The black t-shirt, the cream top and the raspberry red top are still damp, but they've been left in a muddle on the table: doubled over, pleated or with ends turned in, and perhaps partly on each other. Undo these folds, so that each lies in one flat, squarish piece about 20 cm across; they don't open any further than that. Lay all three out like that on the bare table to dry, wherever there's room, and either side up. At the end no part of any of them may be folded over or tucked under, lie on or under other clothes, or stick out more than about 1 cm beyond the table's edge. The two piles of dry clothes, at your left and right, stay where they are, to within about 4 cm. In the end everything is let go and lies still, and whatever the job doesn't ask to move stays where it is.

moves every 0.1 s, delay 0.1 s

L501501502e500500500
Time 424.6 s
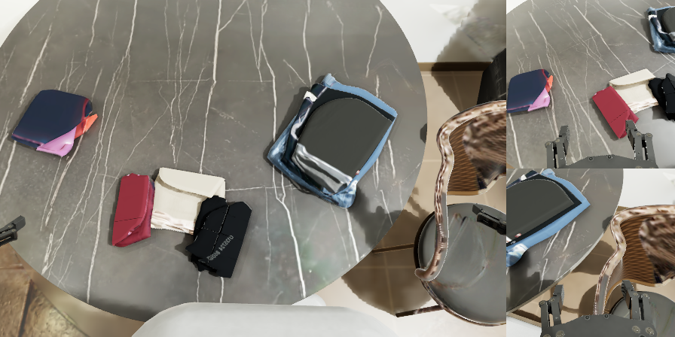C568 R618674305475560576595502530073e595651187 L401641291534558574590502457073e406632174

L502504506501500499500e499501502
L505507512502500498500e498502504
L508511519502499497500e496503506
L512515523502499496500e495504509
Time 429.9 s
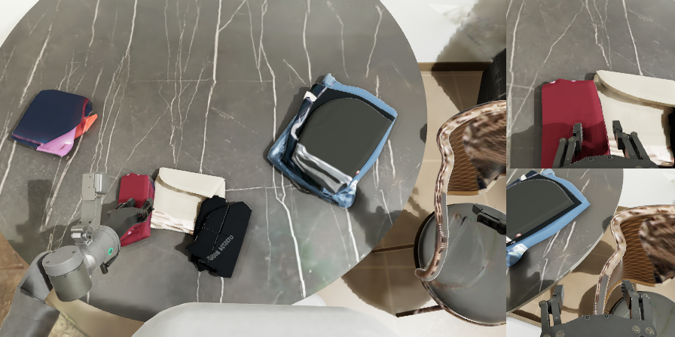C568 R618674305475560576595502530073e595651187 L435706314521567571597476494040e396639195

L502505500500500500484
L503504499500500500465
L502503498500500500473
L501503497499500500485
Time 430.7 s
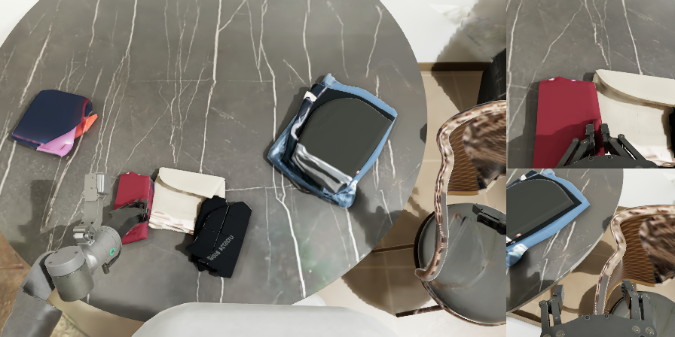C568 R618674305475560576595502530073e595651187 L436707314521567571597476494010e396639195

L488474498501500490491
L476466500503500488491
L471467500503500486491
L462468500502499486491
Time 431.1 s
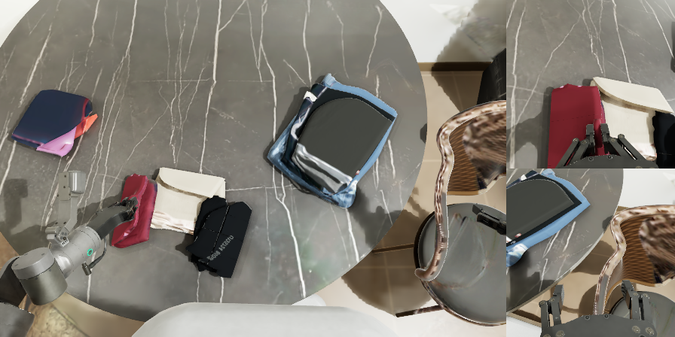C568 R618674305475560576595502530073e595651187 L431697313532561572592460493010e394634191

L458467499502499486491
L472479500501499493491
L488493502
L500498502
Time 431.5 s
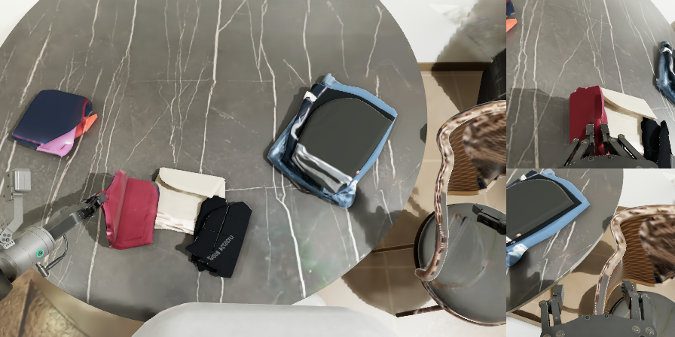C568 R618674305475560576595502530073e595651187 L419688312540555573585447493010e393629187

L500498502
L500497502
L501497502
L501497502
L501498501
hold
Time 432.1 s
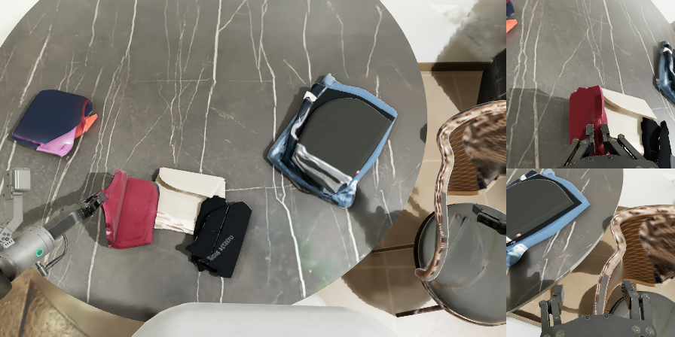C568 R618674305475560576595502530073e595651187 L419688312540555573585447493010e393629188

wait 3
L495503501e500500501
L481510504500499500492e498501505
L464518506500498499492e495501510
L449524506500497499492e493501514
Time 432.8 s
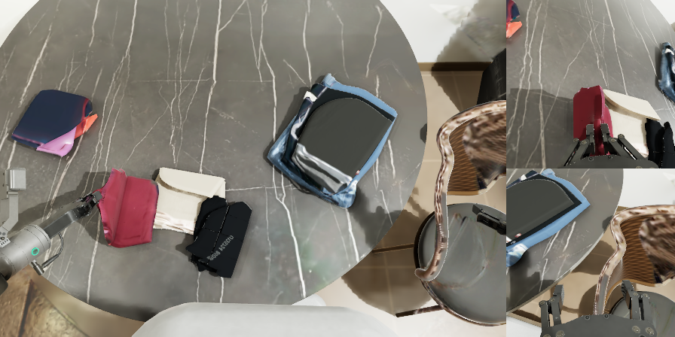C568 R618674305475560576595502530073e595651187 L414690314540554574584447493010e392629189

L440527504499496500492e492501517
L438525501499496500492e492501518
L442520499499497501492e493500517
L452515497499497501492e494500514
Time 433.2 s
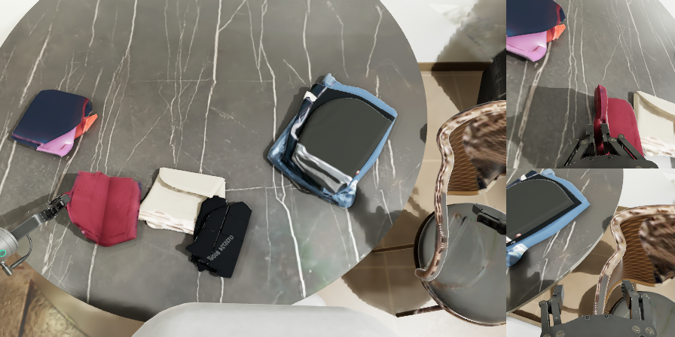C568 R618674305475560576595502530073e595651187 L392699314538554575584446496009e389630195

L470509497e497500508
L487506497e499500503
L496503498
L499502498
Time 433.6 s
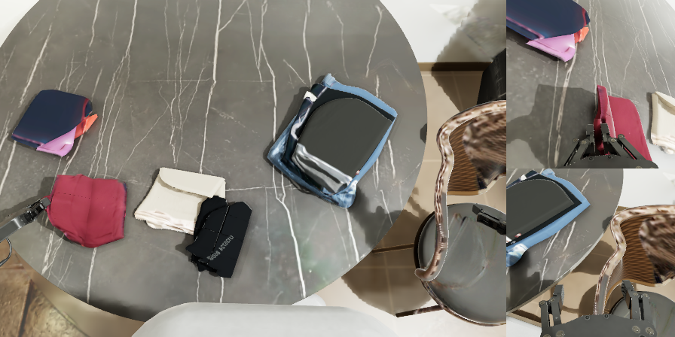C568 R618674305475560576595502530073e595651187 L382701314536554576585447498009e388630198

L499502498
L499502498
L500502499
L500502499
L500502499
L500502499
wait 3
L499500499500500500514
L497500499500500500514
L492492500500501500525
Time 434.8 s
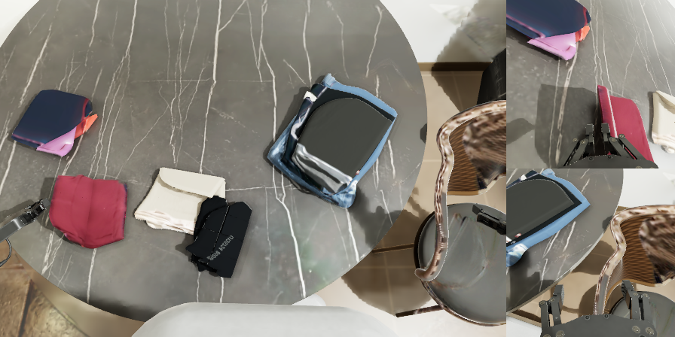C568 R618674305475560576595502530073e595651187 L381702313536554576585447498015e387629198

L489483502500503501516
L501476502500509503510
L516474500499515505500
L524472500498517506500
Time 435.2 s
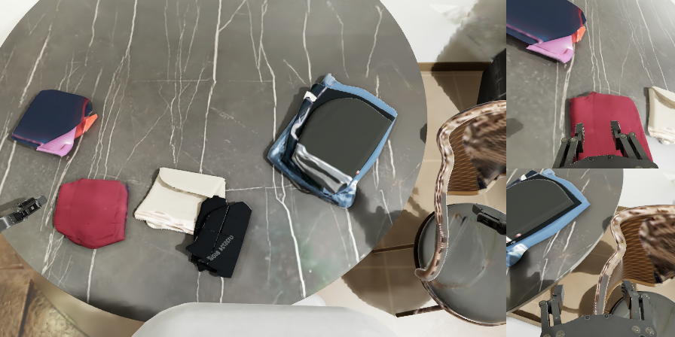C568 R618674305475560576595502530073e595651187 L381696312541557571586449492036e385625200

L525471501498518506500
L526472501499518505500
L526472500499518505500
L526472499499518505500
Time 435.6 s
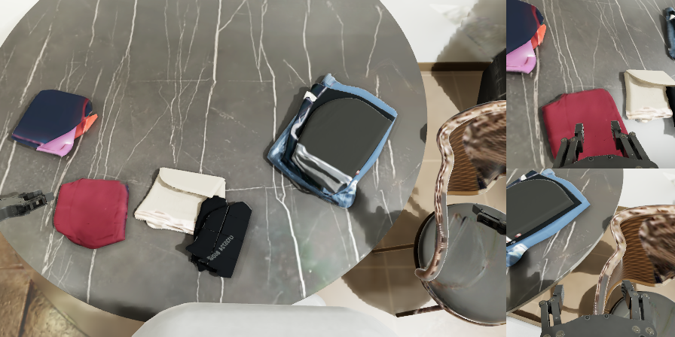C568 R618674305475560576595502530073e595651187 L390686312552563557585456472036e380616204

L526472501499518505500
L526473500498517506500
L526472500498517506500
L527471500499518505500
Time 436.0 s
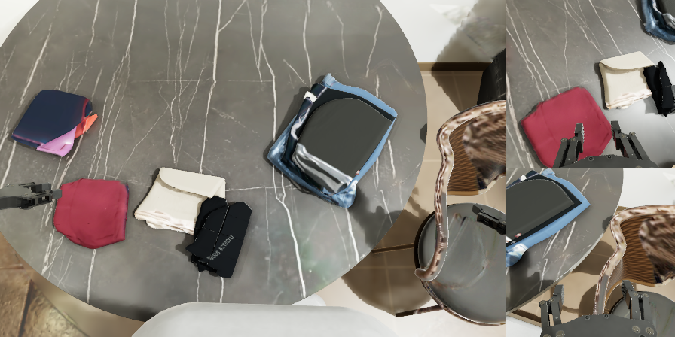C568 R618674305475560576595502530073e595651187 L400676311559570541579461453036e378609210

L527472501499518505500
L517482501500511503500
L507492501501504500500
L501498500
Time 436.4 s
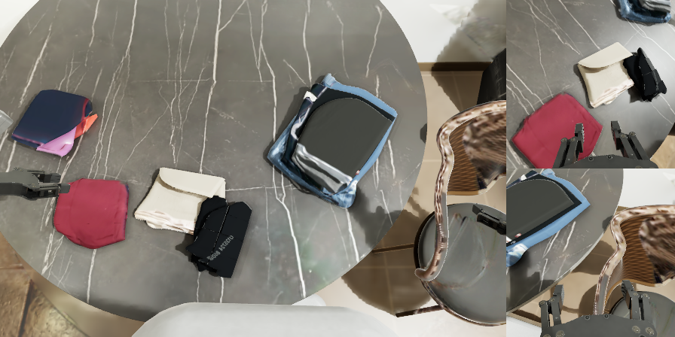C568 R618674305475560576595502530073e595651187 L408668311561574528571465439036e376605216

L501498500
L502499500
L502498500
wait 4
L500501500e500500500
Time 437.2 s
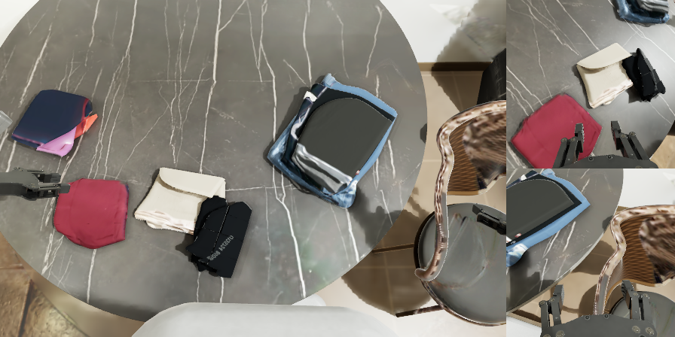C568 R618674305475560576595502530073e595651187 L408668311562573528571464439036e376605216

L500503500501501501500e500501500
L500506500501502502500e500503500
L500509501503503503500e501505500
L502511501504504503500e501507499
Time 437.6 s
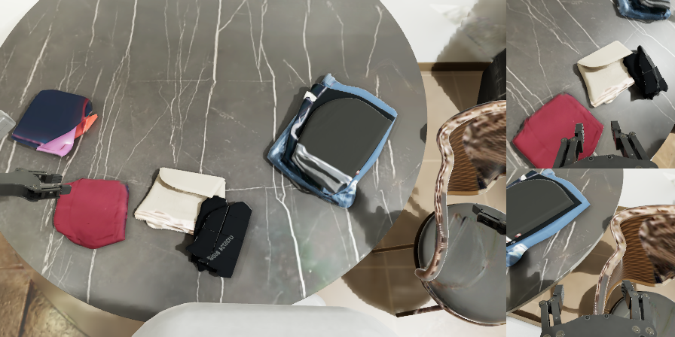C568 R618674305475560576595502530073e595651187 L408669311561574528570467437036e376606216

L503514501504505504500e501508499
L505515502506506504500e502510499
L507516503507507504500e502511499
L510518502507509505500e502513501
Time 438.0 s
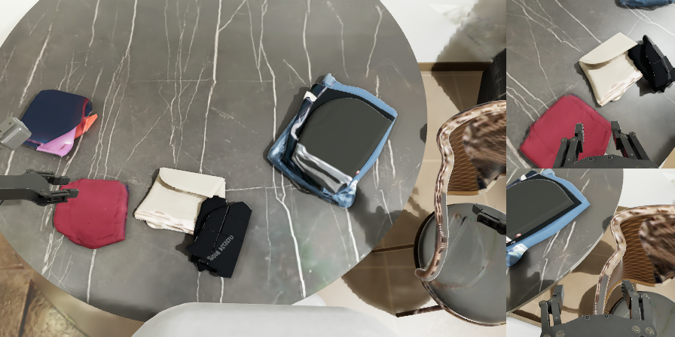C568 R618674305475560576595502530073e595651187 L409675312559576528566476429036e377609216

L514518504508511505500e503514503
L520518506509512504500e503515505
L524518507510514504500e504516506
L530517507511516505500e504517508
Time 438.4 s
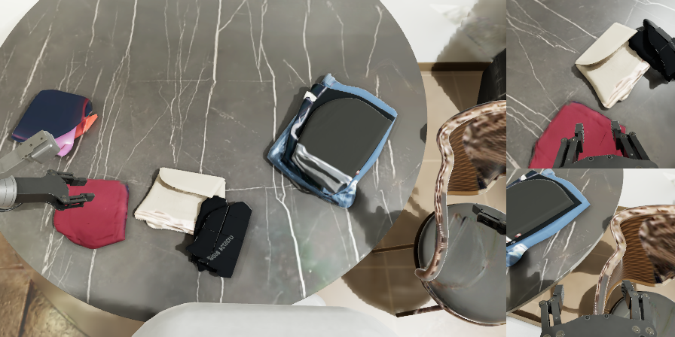C568 R618674305475560576595502530073e595651187 L415683313557577528555489417036e378615217

L535515508512517504500e505517510
L541512508513520504500e506517513
L545510508514521504500e506517516
L550507508514523503500e507515519
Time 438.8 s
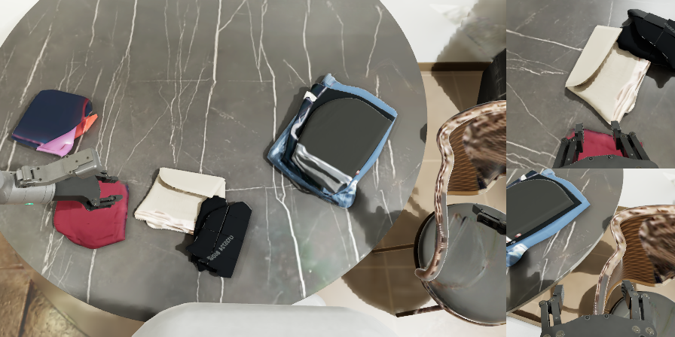C568 R618674305475560576595502530073e595651187 L428690316558577526530509405036e380621222

L554505506515525503500e507514523
L556502505516527504500e508512525
L557500502516528504500e508510527
L557497500516529504500e509507528
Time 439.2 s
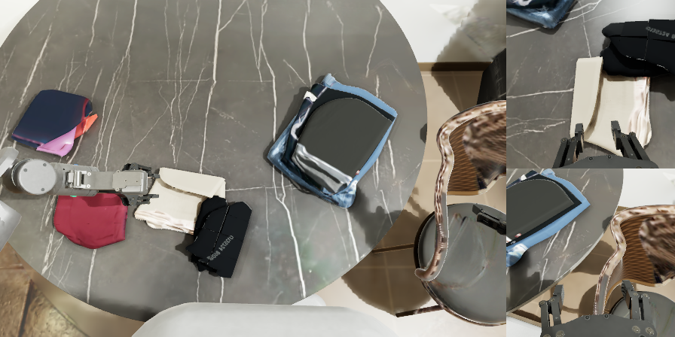C568 R618674305475560576595502530073e595651187 L449693318561576520493530405036e382626231

L556496496517530504500e509504529
L553495492517531504500e509500530
L548497488516531506500e509497531
L542497487516531507500e510494531
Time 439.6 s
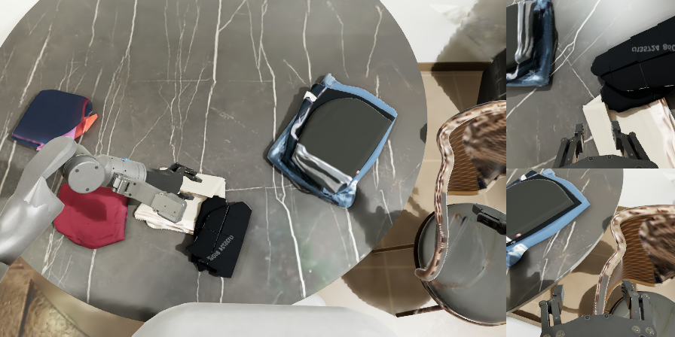C568 R618674305475560576595502530073e595651187 L470692316562578510452548427036e386628242

L537498484515532507500e510491530
L529500483515531508500e509488529
L521502484514530509500e509486527
L513503484512529510500e509484526
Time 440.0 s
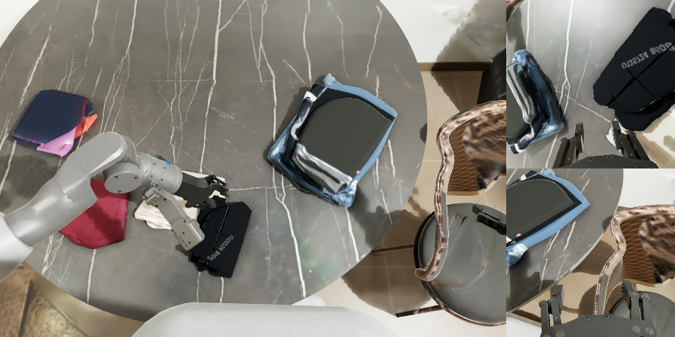C568 R618674305475560576595502530073e595651187 L483693310554584501421552467036e389624254

L507504486512527510500e508482524
L500505488511526510500e507481521
L495506489509524511500e507481519
L491505493508521511500e507481517
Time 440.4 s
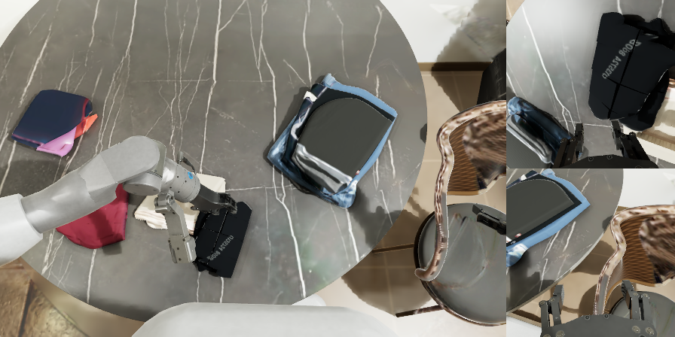C568 R618674305475560576595502530073e595651187 L485695305540592497409540508036e392617263

L488504495508519511500e506481514
L485504497507517510500e505482512
L486504497505515509500e505484510
L486503499504512508500e504486508
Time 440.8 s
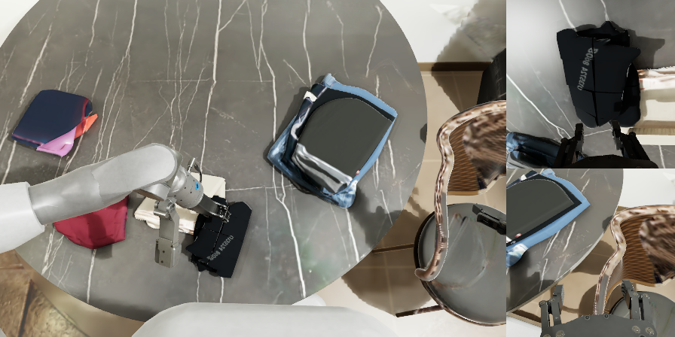C568 R618674305475560576595502530073e595651187 L479697303524597497410524536036e394610268

L489501500503509507500e503489506
L491501501502506505500e502492504
L495500501502504503500e501495502
Le500497501
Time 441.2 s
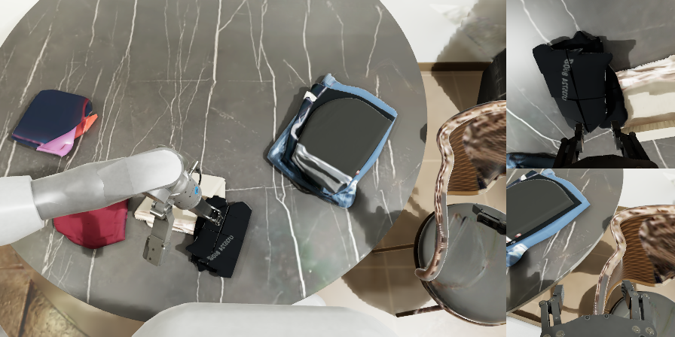C568 R618674305475560576595502530073e595651187 L475698303516599499413514547036e395607271

hold
hold
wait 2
L500502500
L500503500
